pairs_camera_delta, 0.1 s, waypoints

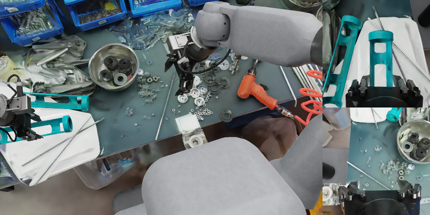R 29 -75 987, -33 41 85, -33 -89 30, 88. L -392 71 1033, 16 29 94, 17 93 -32, 52. Camera 1076, 0 -32 -95

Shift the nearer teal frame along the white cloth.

R: position x=+0 y=+0 z=-1 rotation rx=+0.1 ry=+0.0 rz=+0.0 | L: position x=-24 y=+5 z=+21 rotation rx=+0.1 ry=-1.1 rz=-4.5 grip=-17
